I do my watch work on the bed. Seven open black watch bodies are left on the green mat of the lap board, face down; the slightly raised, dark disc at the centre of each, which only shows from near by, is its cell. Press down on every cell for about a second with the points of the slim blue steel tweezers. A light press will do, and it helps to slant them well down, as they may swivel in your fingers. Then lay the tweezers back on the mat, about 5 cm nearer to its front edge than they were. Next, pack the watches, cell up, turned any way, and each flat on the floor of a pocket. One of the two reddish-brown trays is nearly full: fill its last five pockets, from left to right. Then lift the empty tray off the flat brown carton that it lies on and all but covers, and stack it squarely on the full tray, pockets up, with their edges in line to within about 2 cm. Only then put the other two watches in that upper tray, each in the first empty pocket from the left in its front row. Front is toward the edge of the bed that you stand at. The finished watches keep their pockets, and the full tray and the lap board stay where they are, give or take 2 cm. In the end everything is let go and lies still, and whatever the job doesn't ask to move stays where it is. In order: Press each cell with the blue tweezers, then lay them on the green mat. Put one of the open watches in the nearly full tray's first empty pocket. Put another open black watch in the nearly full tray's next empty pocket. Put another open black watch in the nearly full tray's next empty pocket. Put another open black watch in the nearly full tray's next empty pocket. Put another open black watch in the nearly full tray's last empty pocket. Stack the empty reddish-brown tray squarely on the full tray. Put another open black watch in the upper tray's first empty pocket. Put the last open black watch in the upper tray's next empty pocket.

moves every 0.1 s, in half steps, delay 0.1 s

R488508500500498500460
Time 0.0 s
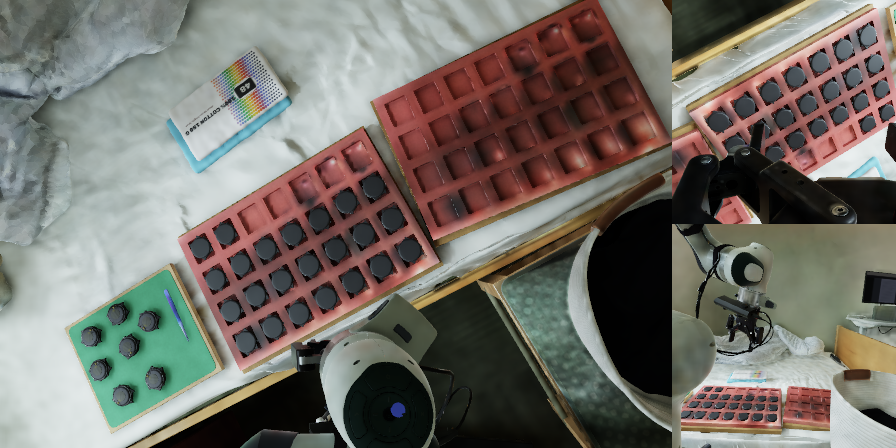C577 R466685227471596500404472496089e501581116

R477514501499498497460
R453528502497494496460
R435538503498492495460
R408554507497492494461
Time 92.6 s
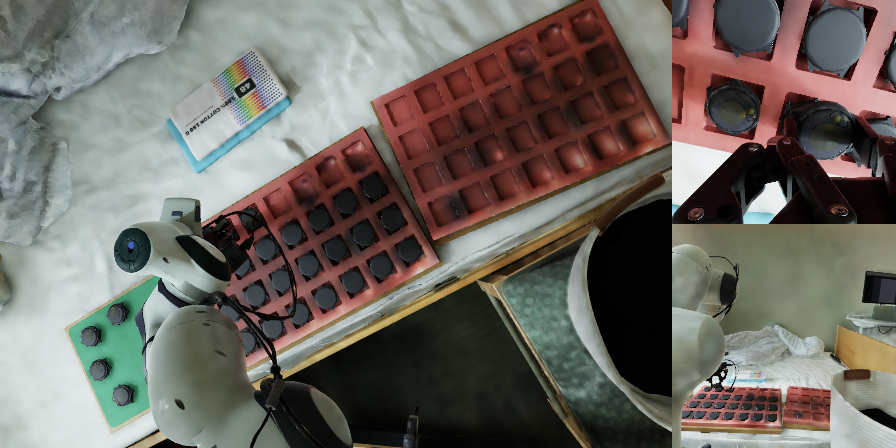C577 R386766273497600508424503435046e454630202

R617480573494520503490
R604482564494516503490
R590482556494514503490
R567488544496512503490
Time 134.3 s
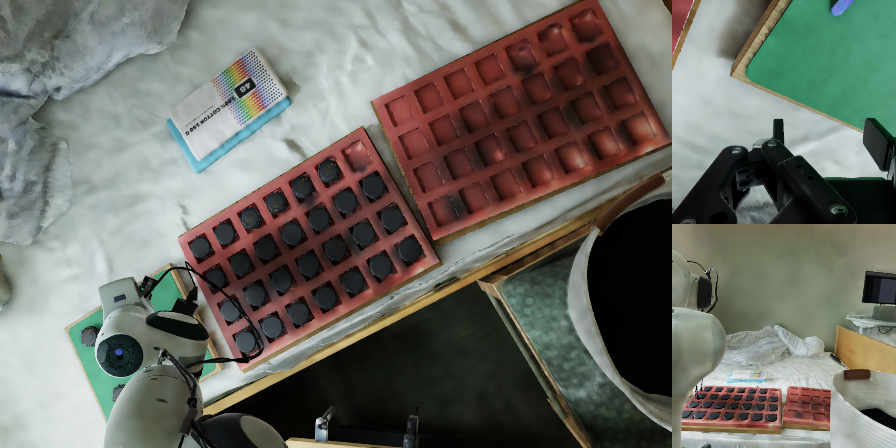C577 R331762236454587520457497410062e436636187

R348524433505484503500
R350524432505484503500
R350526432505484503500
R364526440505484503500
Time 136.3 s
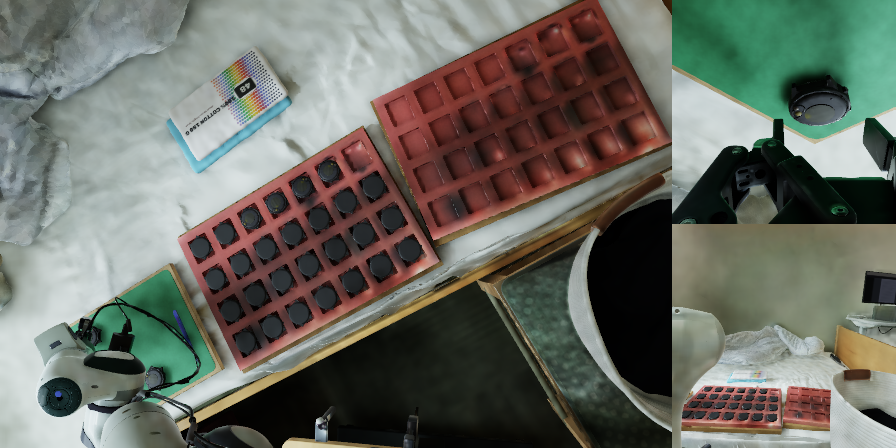C577 R293772215448584516472501404062e424670173

R501496503
R502498501
hold
hold
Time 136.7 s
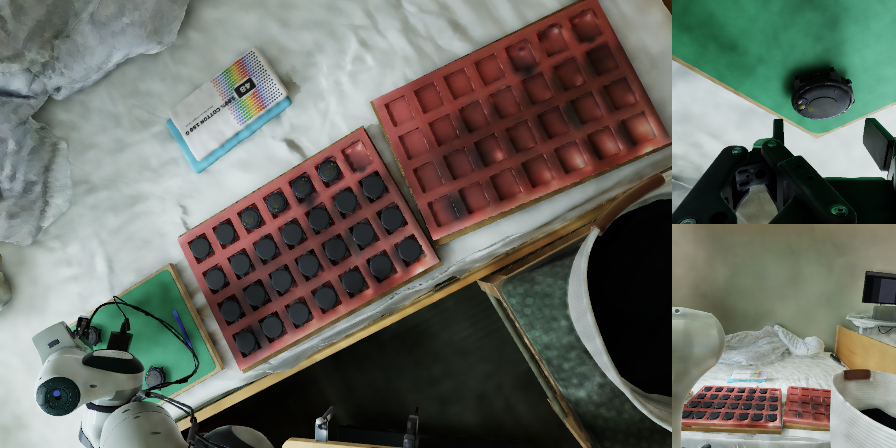C577 R293771215448584516471501404062e424670173

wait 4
R503510499
R503520499
R501528498
R498530499
R495522502
R494512503
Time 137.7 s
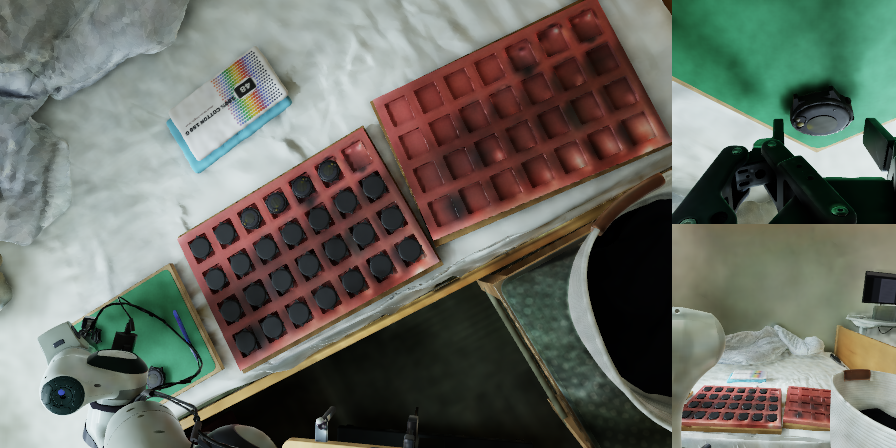C577 R294775215449585516471500404062e424672173

R491504504
R491498504
R491496504
R492496502
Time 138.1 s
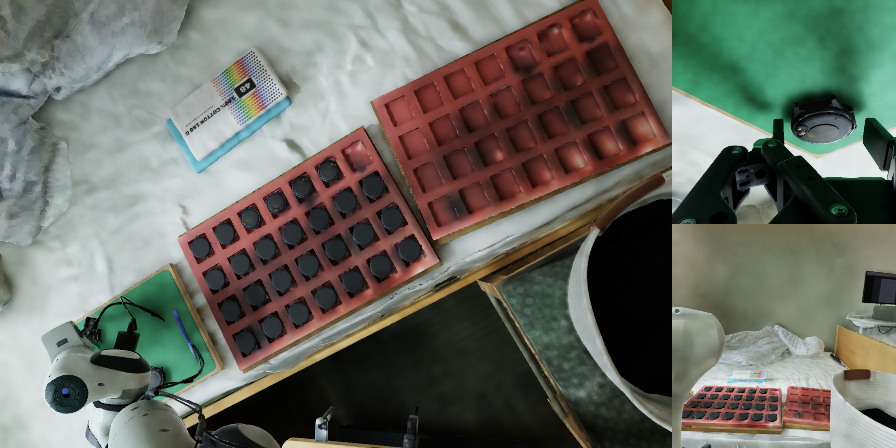C577 R294776215449584516471500404062e425674173

R495498502499498502460
R496500500499498502460
R498502499499500502460
R501502503500500500460
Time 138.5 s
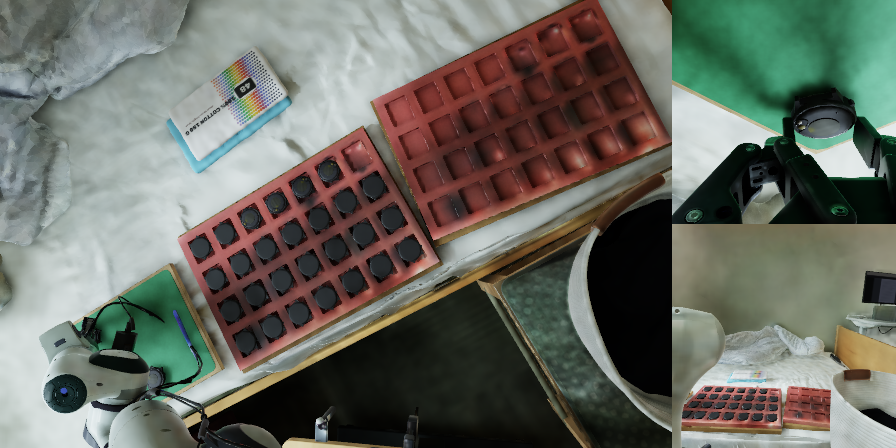C577 R293775215448584515472500404046e425675173

R503502504500500500460
R504502502500500500460
R504502502500500500460
R504502502
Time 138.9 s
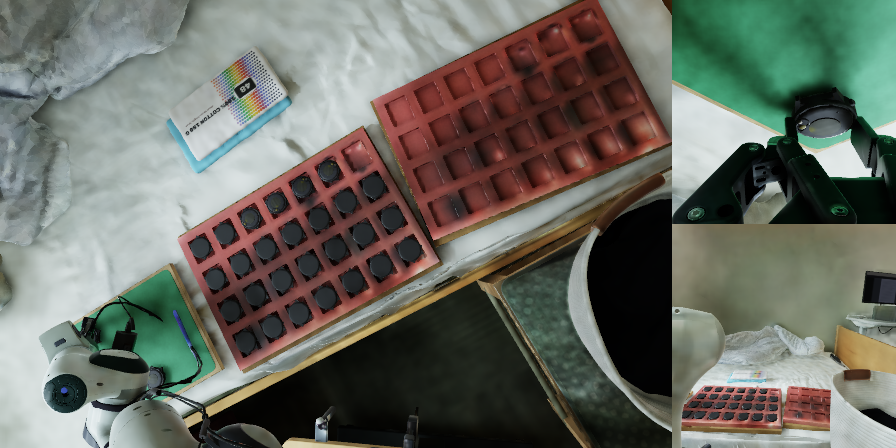C577 R293775215448584515472500404046e425675173

R504502502
R504502502
R504502502
R504484502
R504468502
R509442505
R515416506500502500490
R537412516501504498490
R563422527499508497490
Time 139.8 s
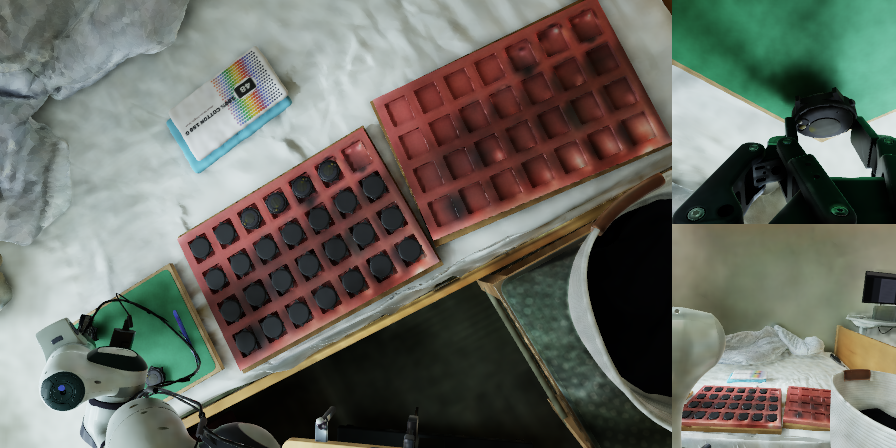C577 R293770217447583516472500404046e425669175

R602444547499514497490
R632464558499520497490
R661474572497524496490
R679476577497526496490
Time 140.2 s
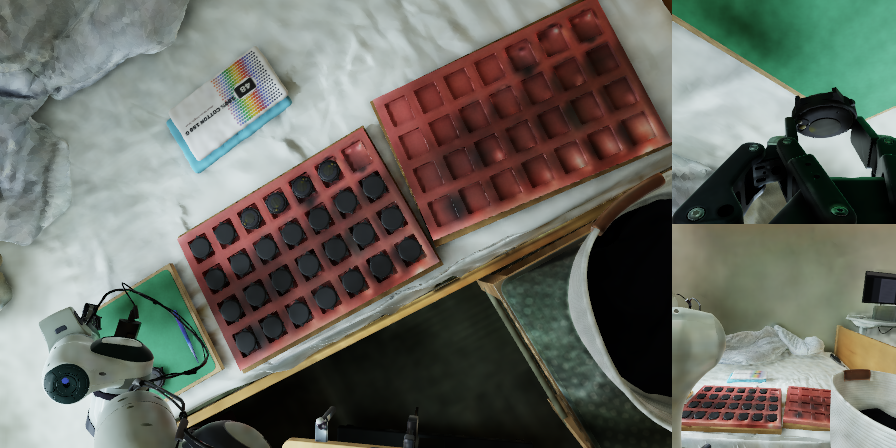C577 R305766227448583520465501406046e427656180

R685472578496528498490
R688468577496528498490
R685464574496528500490
R682462572496528500490
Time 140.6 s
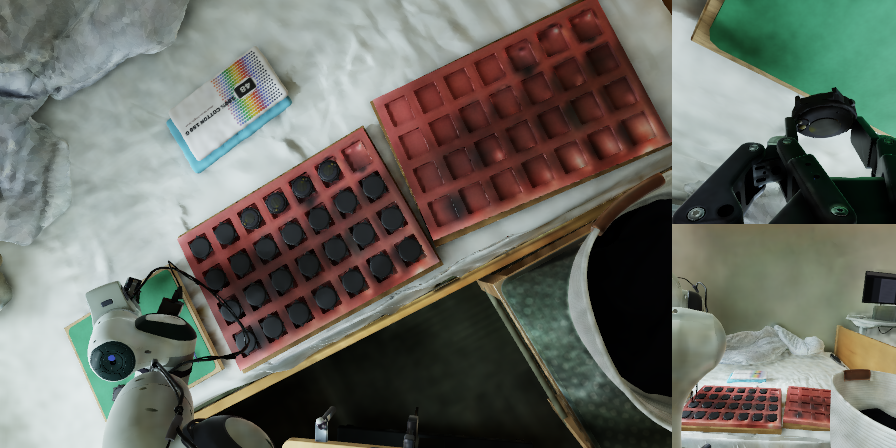C577 R330767243452583527454502411046e432645185

R680462571496528500490
R676462571495528502490
R673462572495528502490
R670464572495528504490
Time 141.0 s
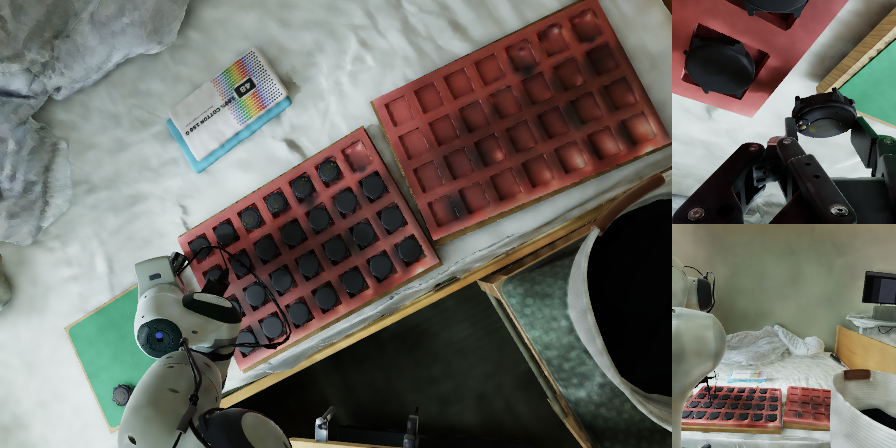C577 R355767258456584533443503418046e439637191

R667464573495528504490
R664464571495528504490
R661464572496526503490
R658464573498526504490
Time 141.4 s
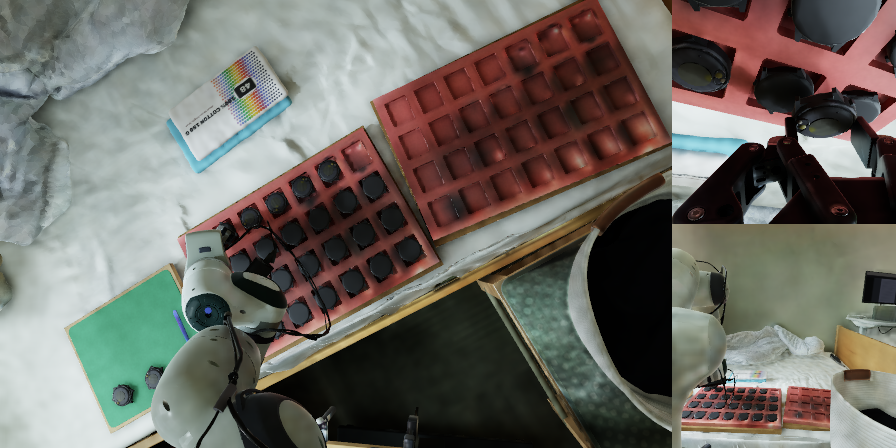C577 R380766273462584538433502426046e448633198

R656464574497526505490
R655464575497526505490
R652466576497526505490
R651466578499526506490
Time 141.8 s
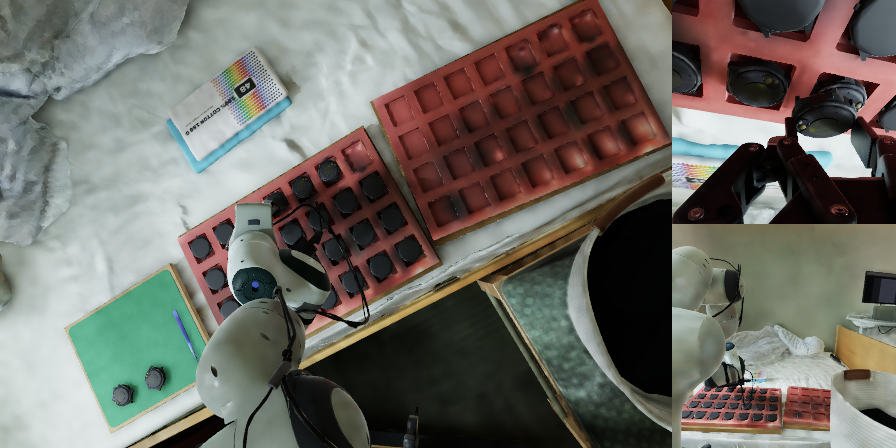C577 R405766288468585542424503435046e459631205

R647466578498526508490
R642468578498526508490
R637468579498526508490
R636470585498524508490
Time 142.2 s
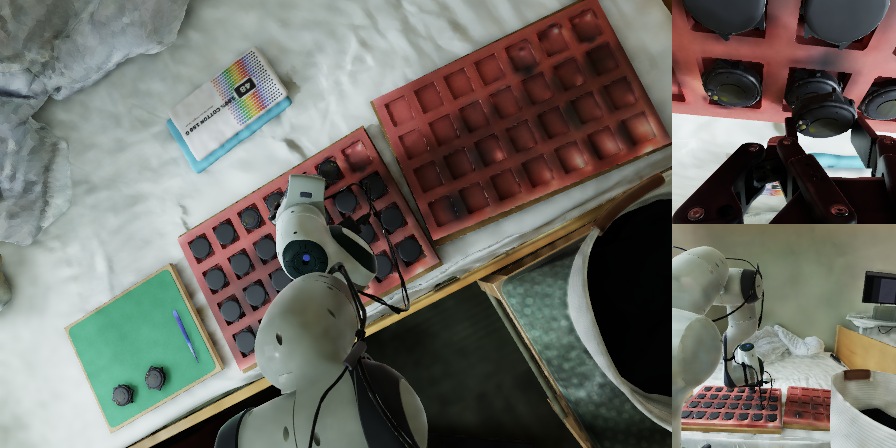C577 R430765301472584546416503445046e473631211

R621474580497522505490
R607478575497522505490
R581488560498518504490
R556498547498514504490
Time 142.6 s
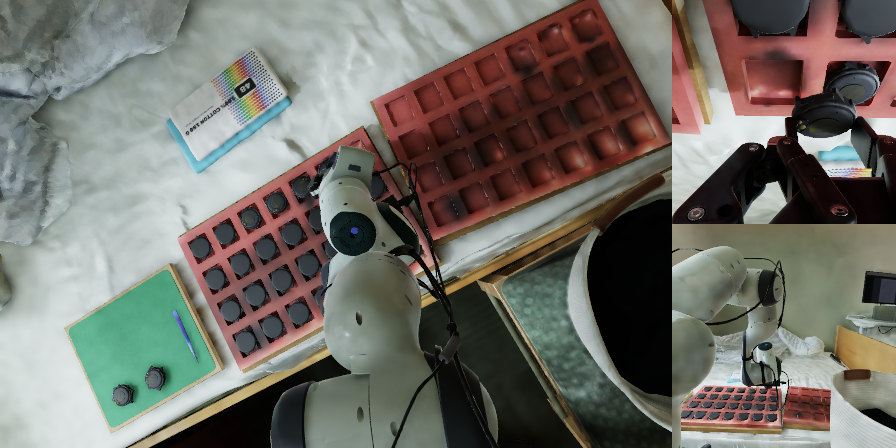C577 R451762312477584549411502455046e486632215

R525516530498508504490
R506528519500506504490
R493524512
R489514508
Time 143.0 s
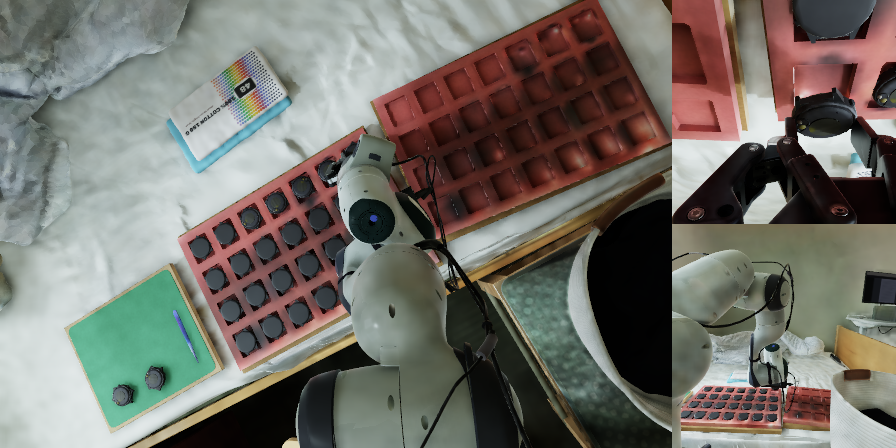C577 R456766315478584549409501458045e491634216

R488500509
R488490509
R488486509
R487486507
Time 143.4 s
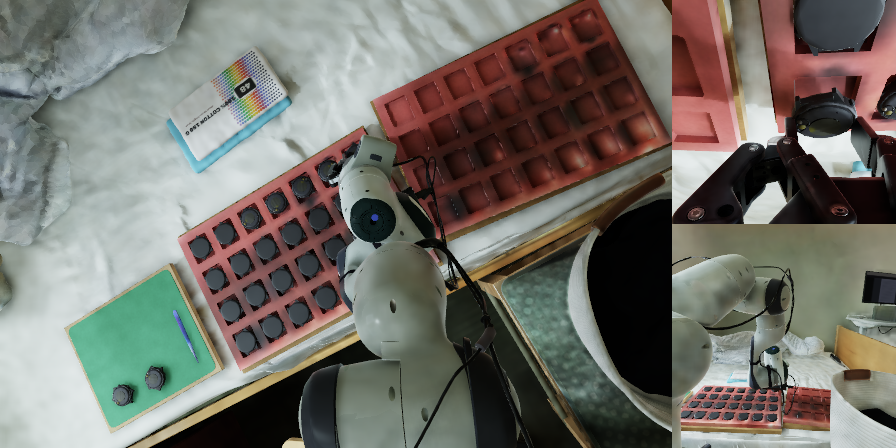C577 R456768316478584549409501458045e491637217

R489488503
R491492500
R496494498
R499496497
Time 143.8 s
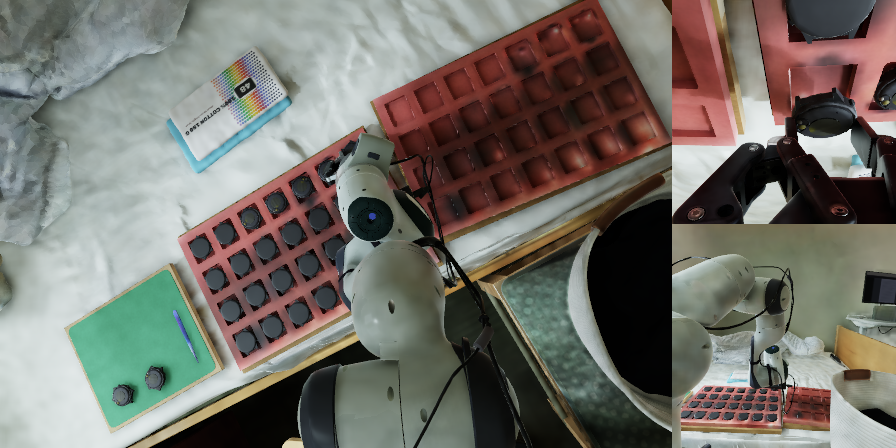C577 R454767316477584549409500459046e490637217

R503496499
R504498497
R504498497
R504498497
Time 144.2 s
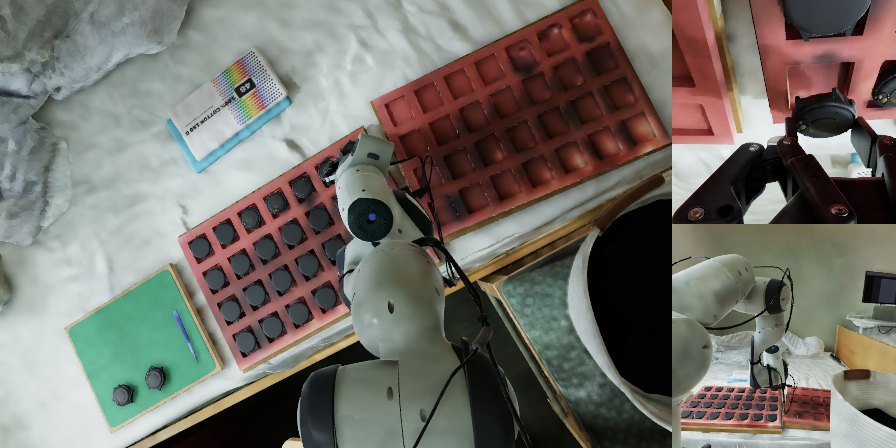C577 R454766317477584550409500459045e490637217

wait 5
R502504496
R502510496
R502514496
R501518498
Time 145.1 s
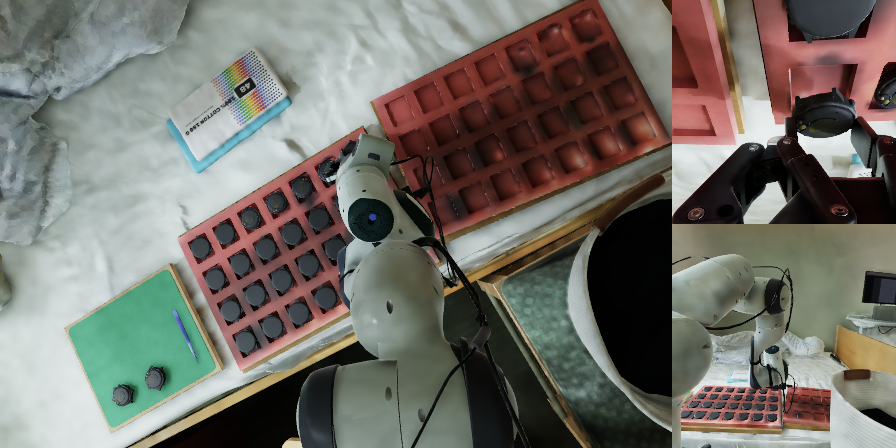C577 R455767316477584550409500459045e490637217

R500522500
R499524502
R499528502
R498530504
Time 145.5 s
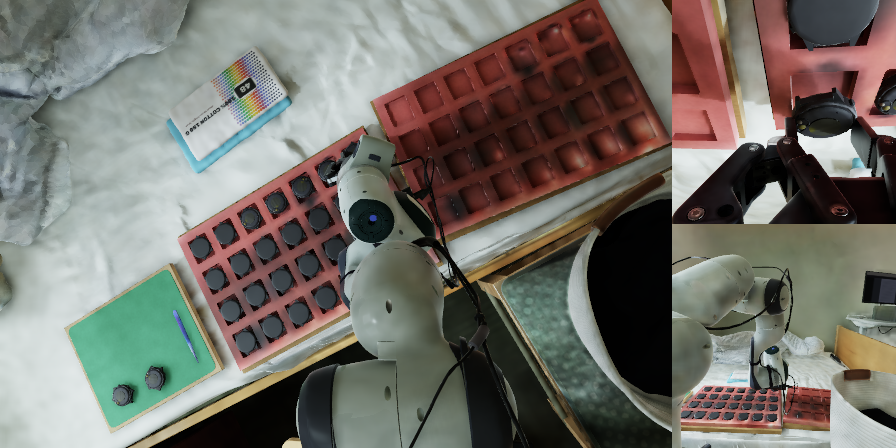C577 R455768316478584549409500459045e490637217

R496530507
R495530509
R496524511
R495520513
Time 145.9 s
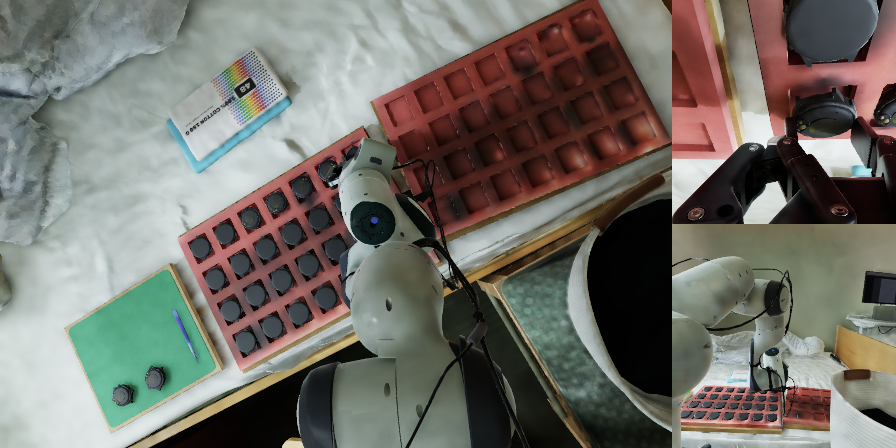C577 R455770314478584549409500458045e490638217

R496516516
R496514516
R496514516
R494514515
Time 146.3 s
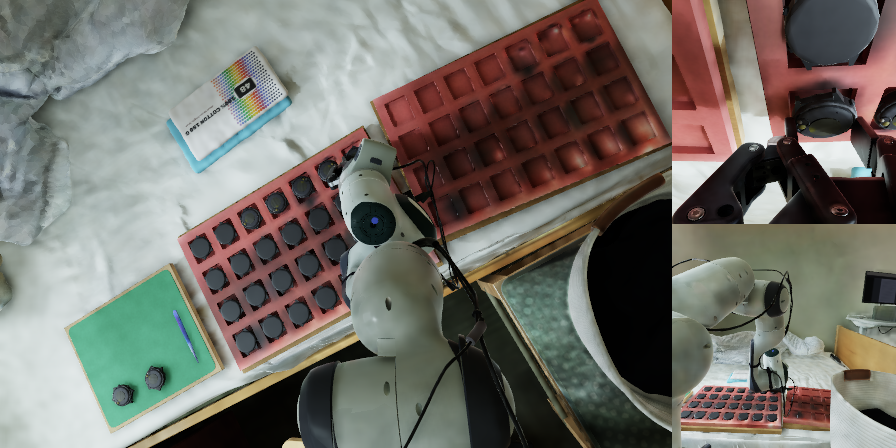C577 R455770315478584549409500458045e490639217

R495514513
R497512510
R499508506
R500502504
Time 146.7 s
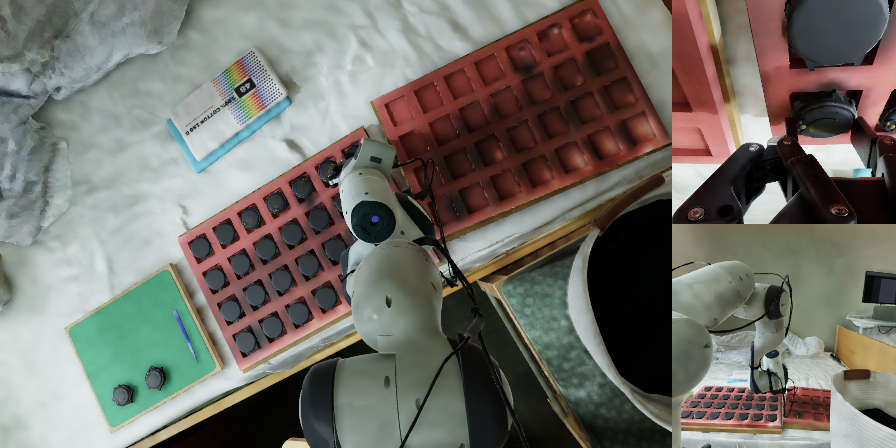C577 R455773316477584550409500458045e489641218

hold
R500496500
R499496497
R500496496
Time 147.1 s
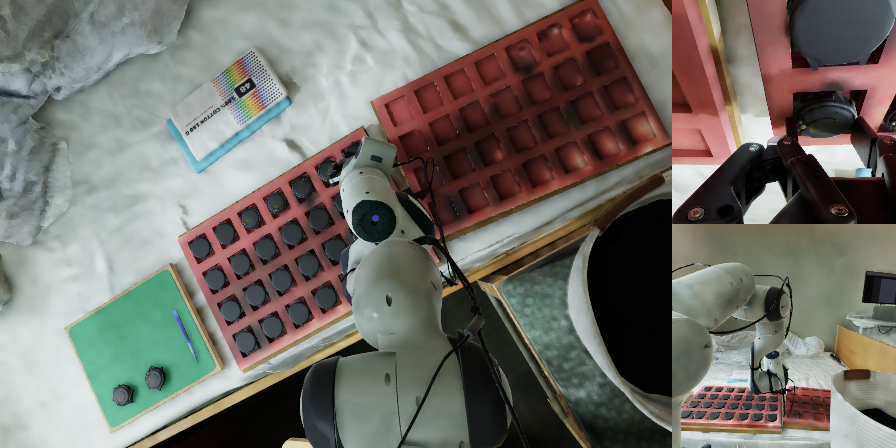C577 R455773317477583550409500459045e489642218

R500496496
R500498496
R500498496
R500498496
R500498496
R500498496498498499514
R503498495498498499508
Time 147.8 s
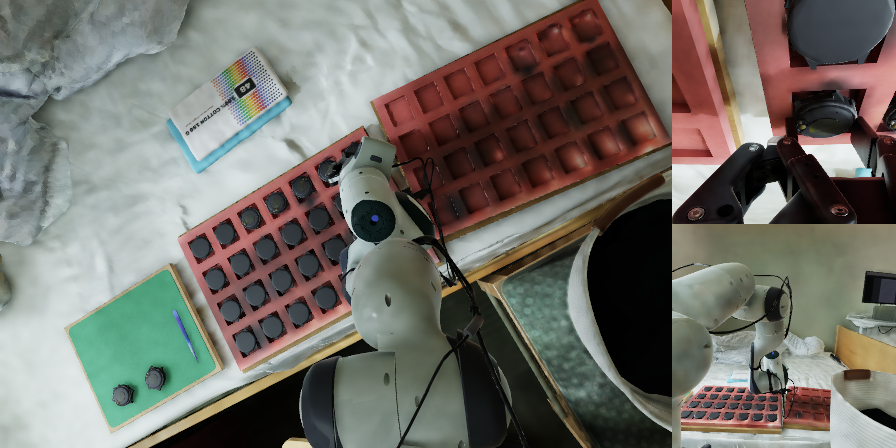C577 R454773317477583550409500459045e489642218

R503498495498498499508
R503498495
R505498496
R505498496
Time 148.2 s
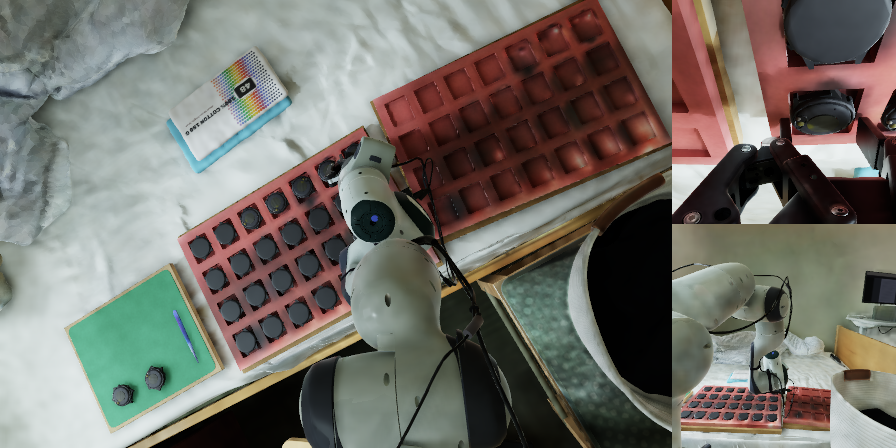C577 R454773317477583550409500459053e489642218

R505498496
R504498497
hold
hold
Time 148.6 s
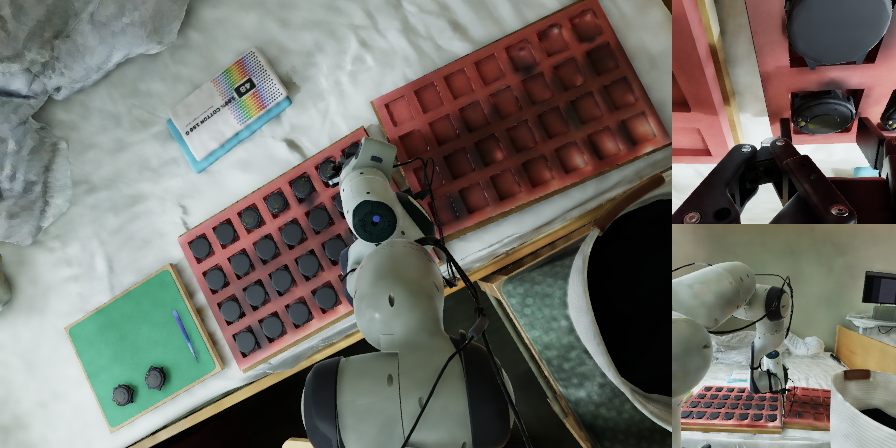C577 R455772316477584550409499458053e490641218

R500486500
R500472500
R509456500497498496500
R518444501494498494500
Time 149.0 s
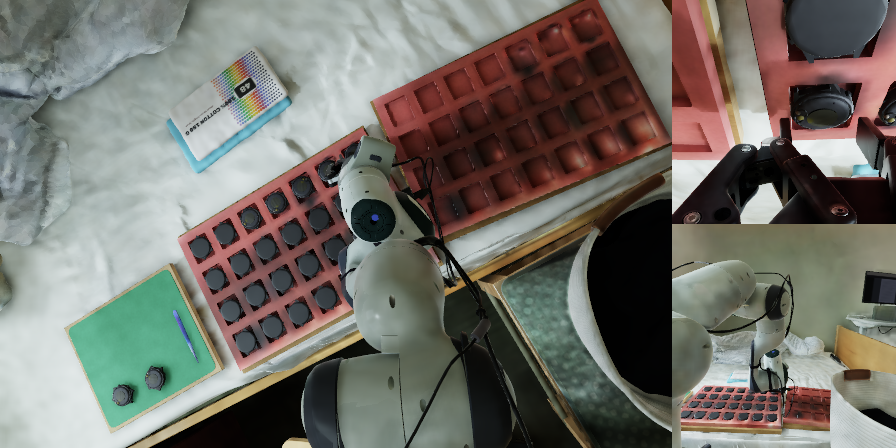C577 R454770317477584549409500458053e492639217

R536452501487496491500
R553464504481494489500
R574480506474490486500
R590492510468486483500
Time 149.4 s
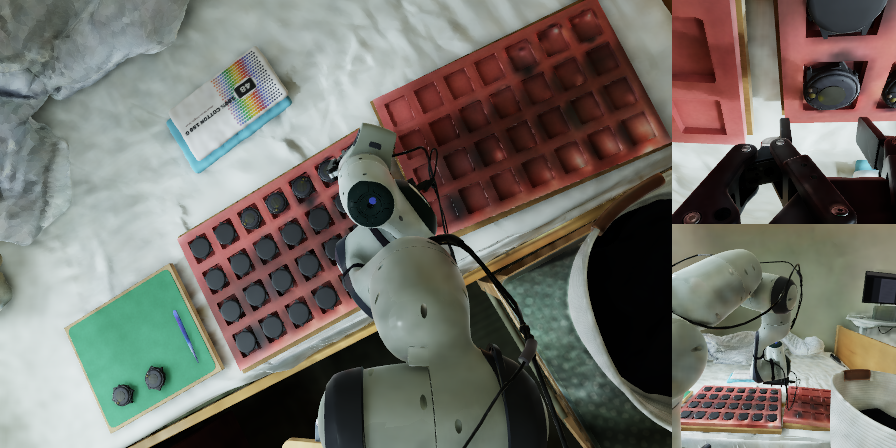C577 R460764317481590540410501456053e501633216

R601500519468480480500
R606504528469476478500
R602510535471472477489
R595520538472468480489
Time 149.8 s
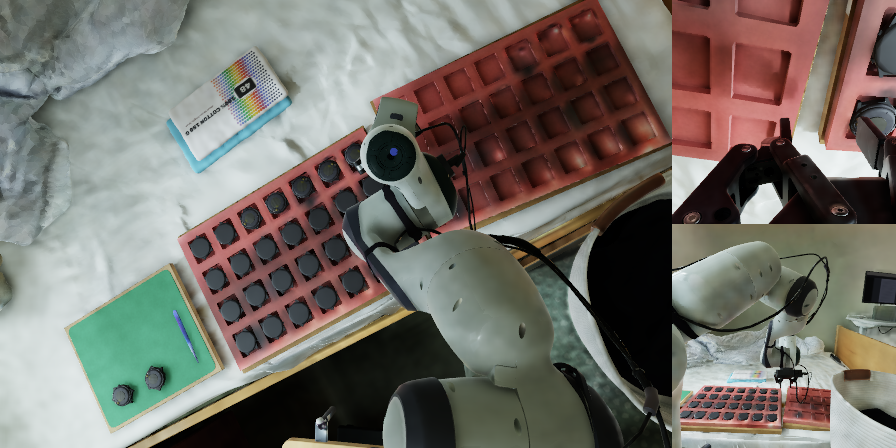C577 R477760316491597521418504444050e514632214

R587528541475466484492
R584532542478462486500
R583534543483460489500
R583534543485458490500
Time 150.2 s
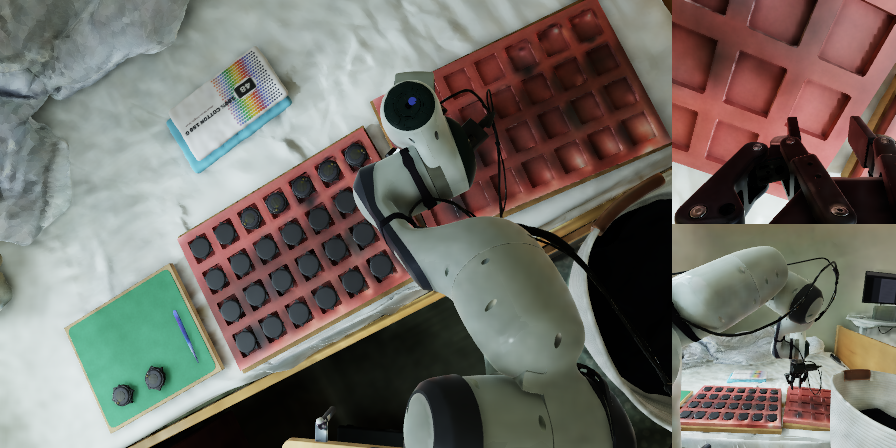C577 R492760318500600507433505426042e517635214

R580532541488458493500
R578532540490456492500
R575532541494454494500
R574532540496454495500
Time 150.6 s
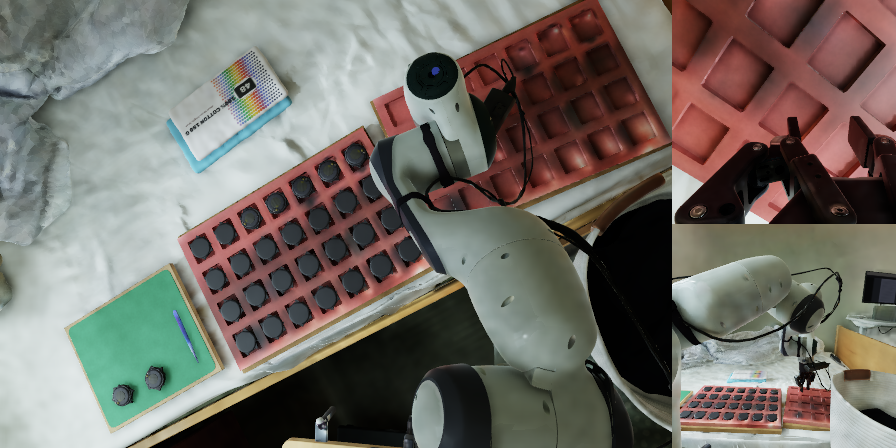C577 R504760320505600500454503411042e519640215

R573532538498452495500
R573530538498452495500
R572530535500452496500
R570530534500450496500
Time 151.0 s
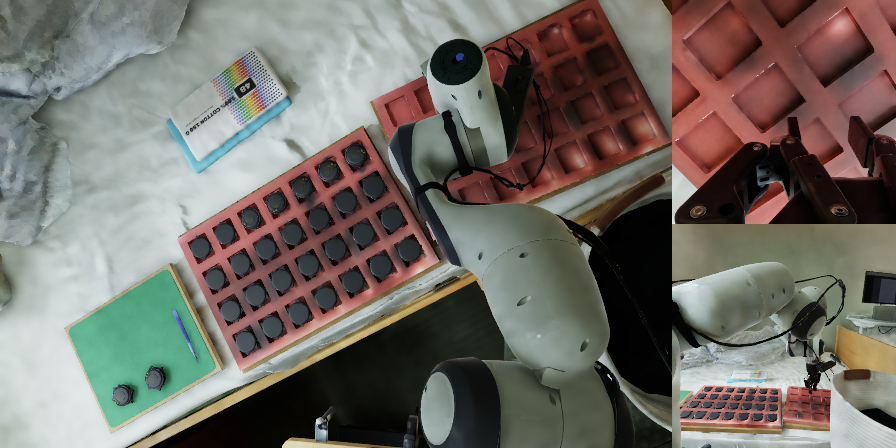C577 R515761323509600499479501402042e521644215

R570530534502450496500
R569530533502450496500
R570530531502452496500
R568530530502452496500
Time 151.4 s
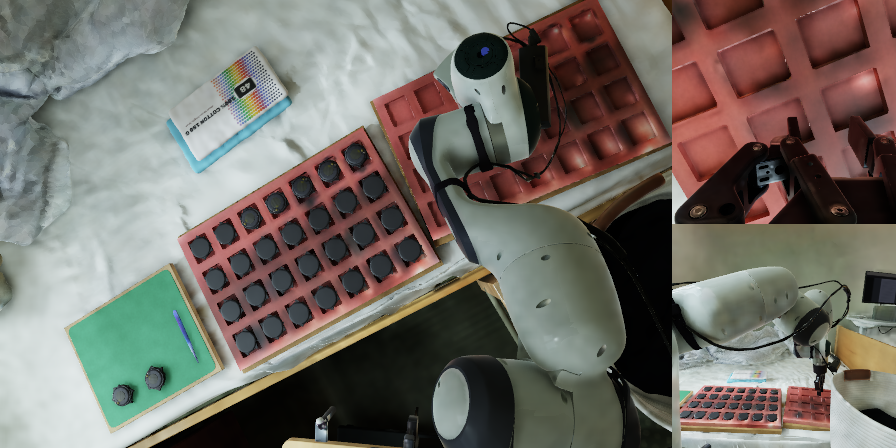C577 R525761325511599501507500400042e524647215

R562530529502456496500
R555532528502460496500
R546538525504468497500
R539546524504474497500
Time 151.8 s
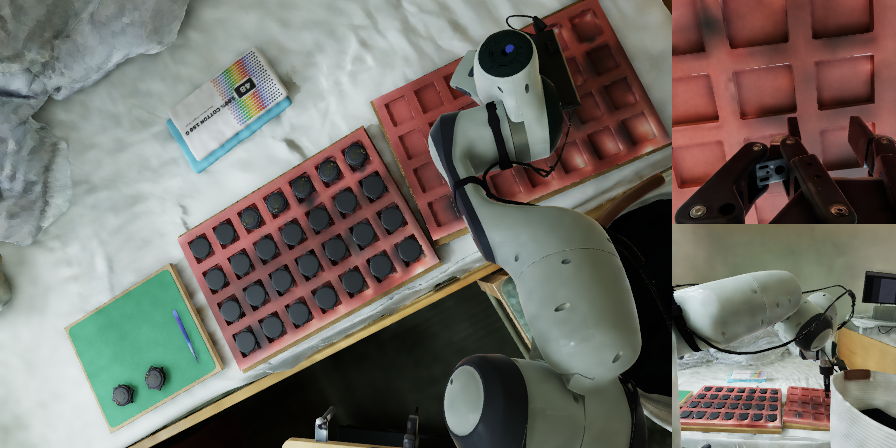C577 R533761327513599503531499405042e526650214

R527556522503484499500
R518564521504492500500
R509558521
R507548520
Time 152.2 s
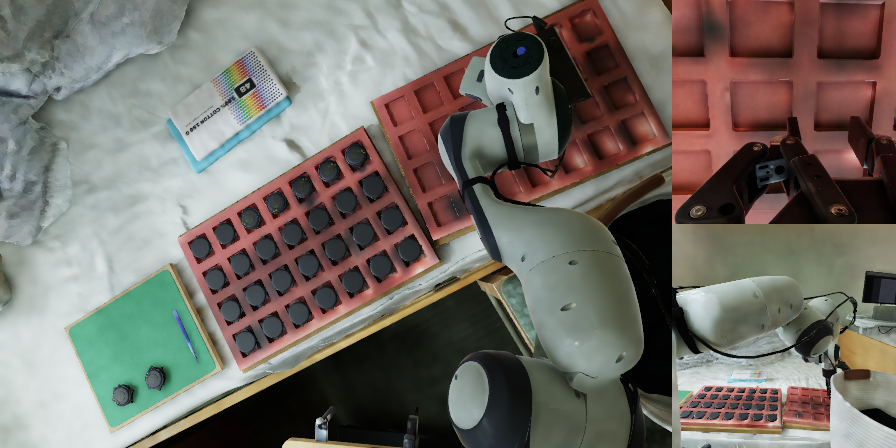C577 R536765327513599503539497408042e527653214

R504538523507502499500
R504530523507504499500
R504526523507504499500
R502526522507504499500
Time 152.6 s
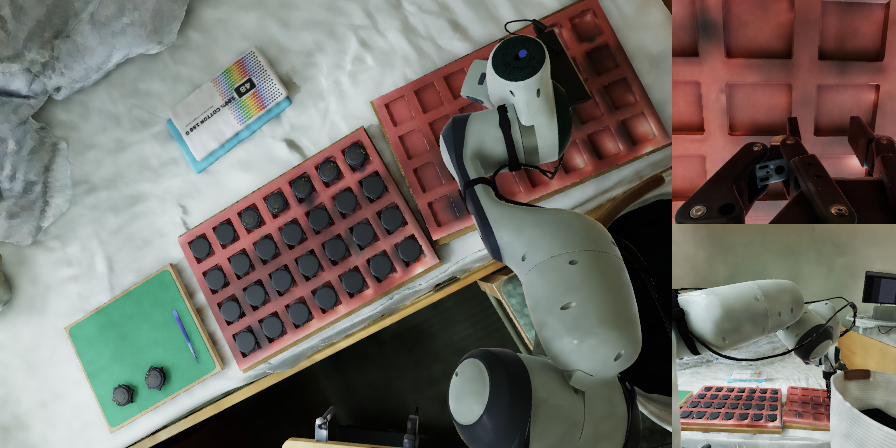C577 R536766327512599503539498408042e526656215

R503526520507504499500
R506518519505504498500
R509508516505504498500
R511498513
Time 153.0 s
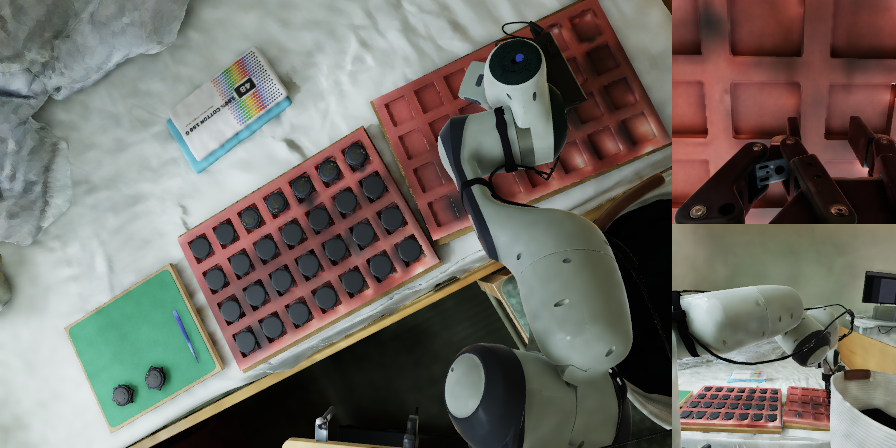C577 R536770328512599504538499408042e525659215

R510492508
R506492501
R502494496
R498498495
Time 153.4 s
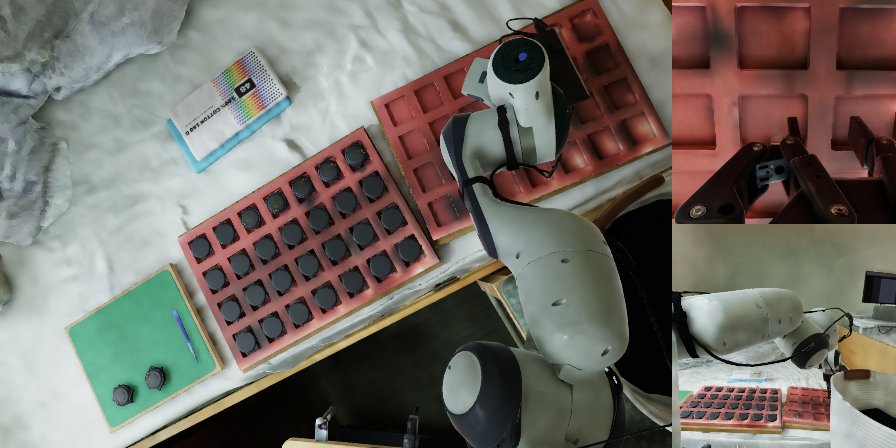C577 R537770330513599506537501407042e525660215

R497498494
R497498494
R498498495
R498496495
R498496495
R498496495
R498496495
R498496495
R500496496
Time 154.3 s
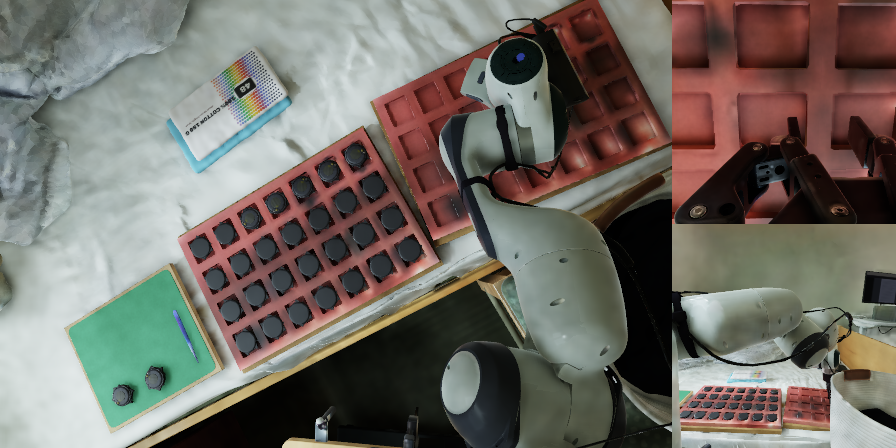C577 R537770330513599505537500407042e525660215

hold
hold
hold
hold
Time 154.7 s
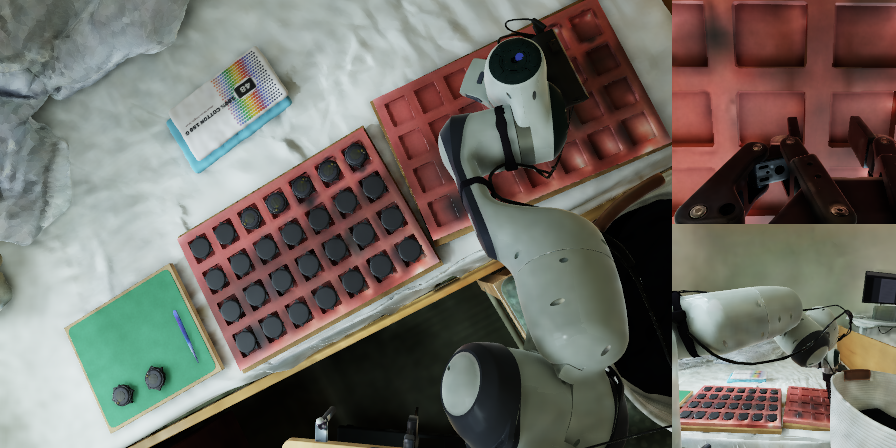C577 R537769329513599505537500407042e525659215

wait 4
R496500503
R496510503
R497520505
R497526505
R497534505
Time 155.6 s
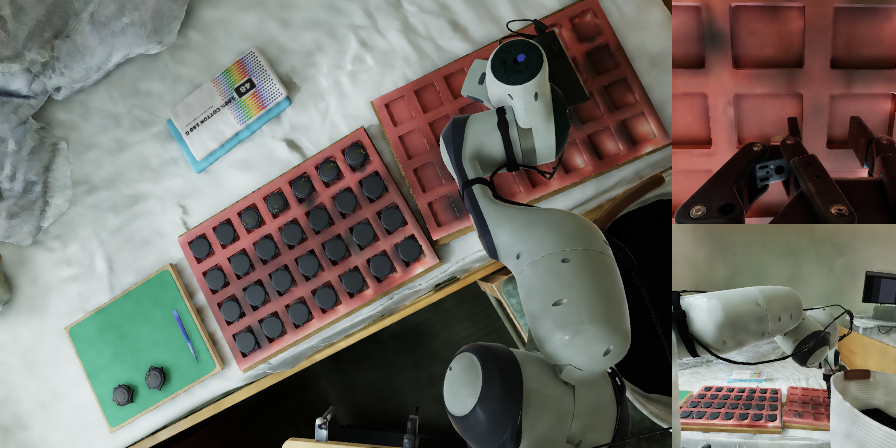C577 R537770329513599505537500407042e525659215

R499538506
R500540509
R502532513
R503524515
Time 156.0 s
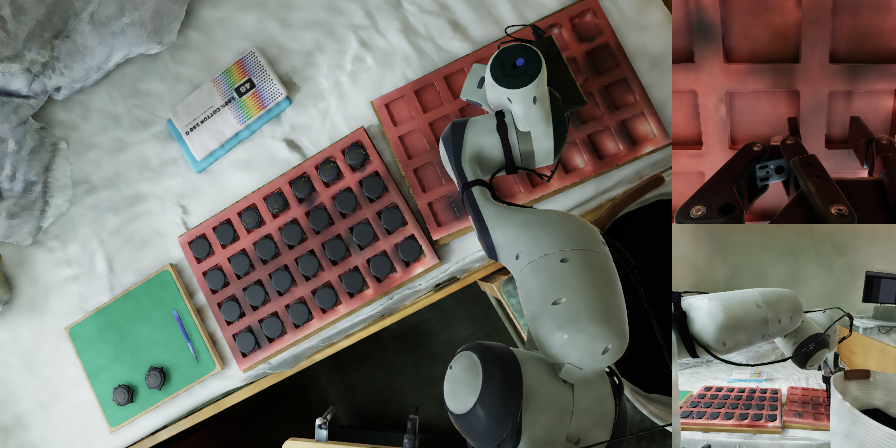C577 R537773328512599504537499407042e525661215

R502518517
R502514517
R503512515
R503514515
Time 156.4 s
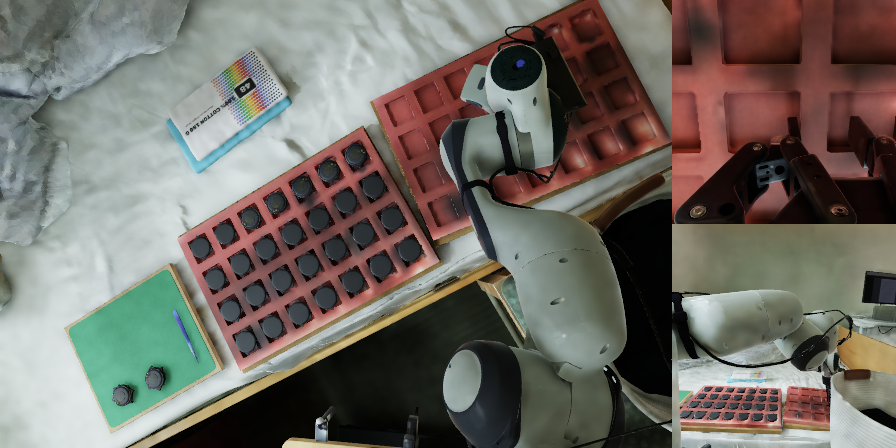C577 R536774328512599504537500407042e525662215

R504512514501498498460
R508504514501498498460
R514490512503500499462
R517492507500500500472
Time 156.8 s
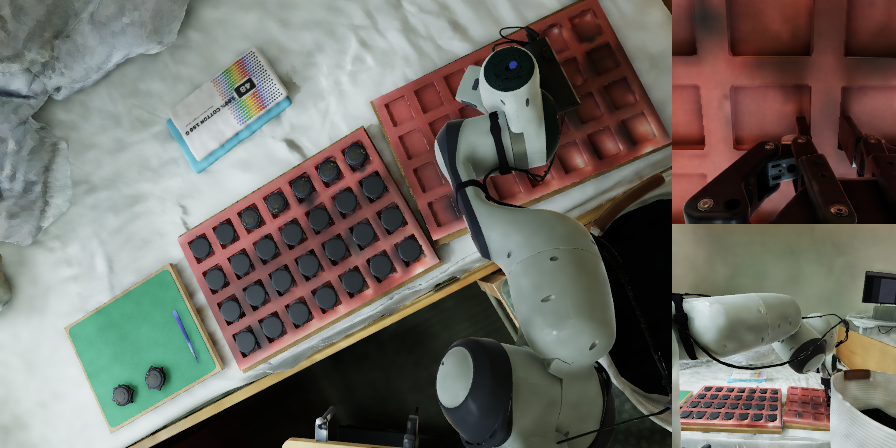C577 R535776329513599505538500407020e523664216

R519494503500500500481
R519494503500500500483
R519494503500500500483
R519494503500500500483
R519494503
R517494502
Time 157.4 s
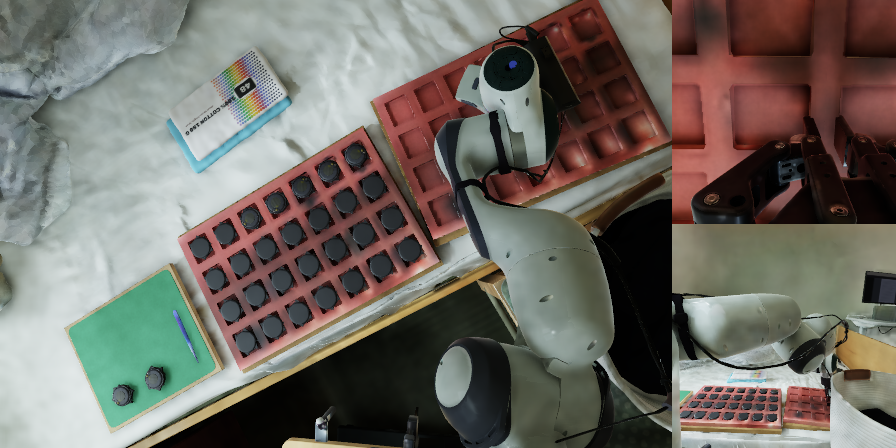C577 R535776330513599505538500407018e523665216

R515494501
R510494499
R504486497
R499478497
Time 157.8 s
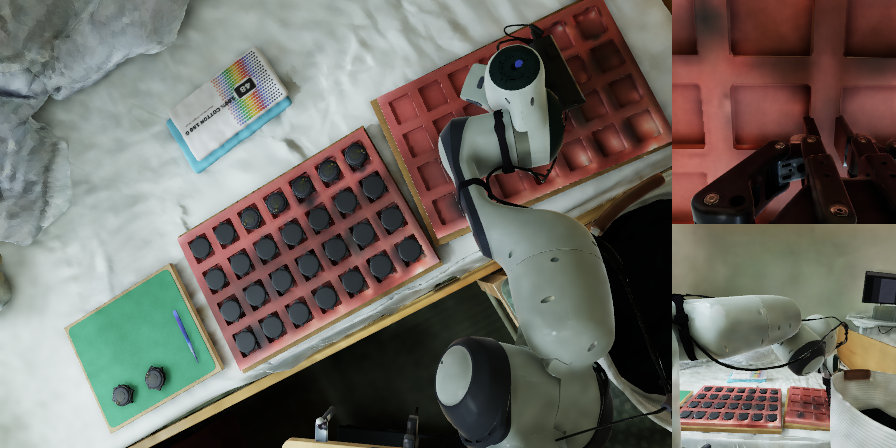C577 R537776330513599506538500407018e523665216

R496462498
R495446497
R493424496
R490410492
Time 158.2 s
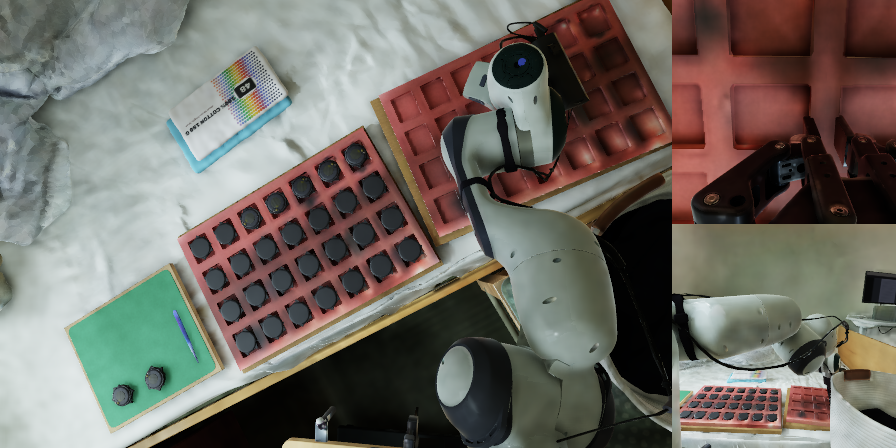C577 R539773331514599507537501407018e524664216

R487410486
R485416481
R485438478
R484460475
